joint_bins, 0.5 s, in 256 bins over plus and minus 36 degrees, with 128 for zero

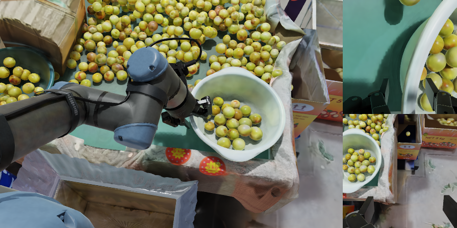R joints -72 -54 -113 -77 82 16, 372 -365 410, 46 0 -89, -1 -100 0, 88. L joints -101 -113 -113 -33 68 -28, 529 -34 58, 10 -40 -91, 22 -88 42, 50. Camera 154 15 757, 49 3 -87, 8 -100 1

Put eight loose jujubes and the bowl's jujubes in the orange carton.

128 128 128 128 128 128 255 128 128 128 128 128 128 30
